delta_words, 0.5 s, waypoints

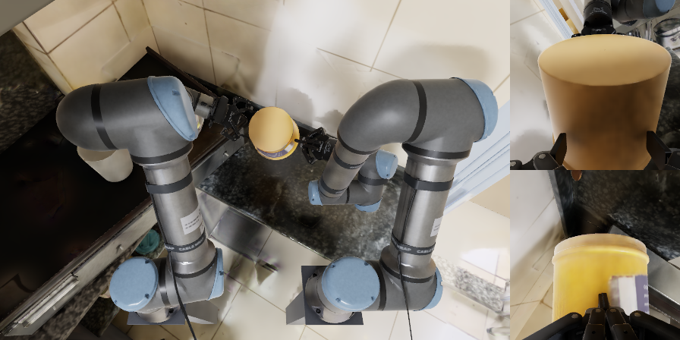R 143 848 591, -73 40 55, -34 48 -81, 0. L -10 851 659, 90 41 -15, -35 48 -80, 88. Camera 1134, -1 87 49, 100 1 0

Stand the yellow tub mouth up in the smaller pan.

R left 32 up 23 away 20 tipaway 12 ccw 4 L left 27 up 23 away 17 tipaway 8 cw 3 tipright 8 close 1
